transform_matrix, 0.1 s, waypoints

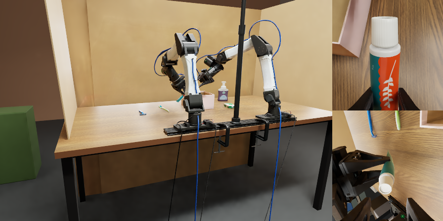R 345 46 189, 0 82 -58, -19 -56 -80, 39. L 343 139 129, -2 -59 -81, -100 0 2, 25. Camera -877 726 337, 91 -34 -23, -35 -94 0
right matrix: 0.982 -0.191 0.005 0.345 -0.114 -0.565 0.817 0.046 -0.153 -0.803 -0.576 0.189; gripper: 0.039
left matrix: 0.010 -1.000 -0.017 0.343 -0.810 0.001 -0.586 0.139 0.586 0.020 -0.810 0.129; gripper: 0.025

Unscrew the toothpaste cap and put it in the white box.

right matrix: 0.984 -0.179 -0.006 0.346 -0.098 -0.567 0.818 0.048 -0.150 -0.804 -0.575 0.190; gripper: 0.040
left matrix: 0.013 -1.000 -0.018 0.344 -0.813 0.000 -0.582 0.139 0.582 0.022 -0.813 0.130; gripper: 0.000
